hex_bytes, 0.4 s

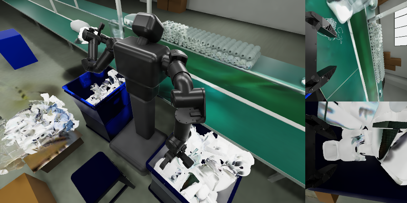R 85 970 329, -26 95 -16, -67 -29 -68, 87. L -369 632 1356, 73 57 38, 47 0 -89, 94. Camera 847, 0 73 68, 100 0 0

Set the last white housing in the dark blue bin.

7EA8644548067FB7FF12D800800800800800800000
